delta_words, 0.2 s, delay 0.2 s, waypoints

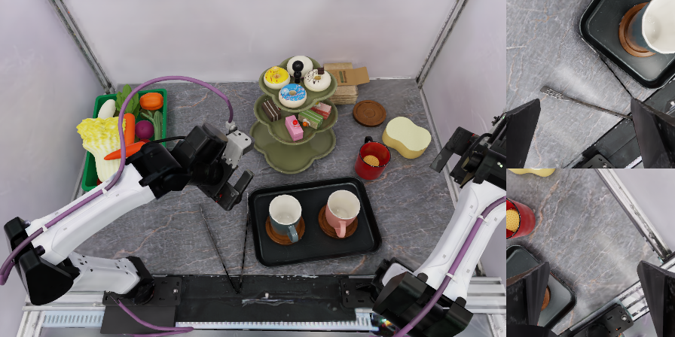R 435 687 367, 39 75 53, 80 1 -60, 92. L -100 722 375, 41 81 41, 71 0 -71, 92. Camera 940, -4 86 50, 100 5 0

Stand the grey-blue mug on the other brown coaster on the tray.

R left 1 away 1 tipaway 0 close 1 L left 5 up 10 away 3 tipaway 2 tipright 2 open 1
